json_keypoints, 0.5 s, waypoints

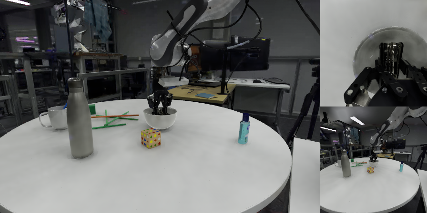R 667 -44 65, -1 0 -100, 29 96 0, 43. Camera 186 601 306, 58 -78 -25, -80 -60 1
{"arm": {"points": [668.2, -43.7, 185.5, 657.6, -73.6, 65.5, 675.7, -13.4, 65.4]}}

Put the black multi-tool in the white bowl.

{"arm": {"points": [669.0, -43.9, 148.6, 664.9, -54.8, 28.6, 671.5, -32.5, 28.6]}}
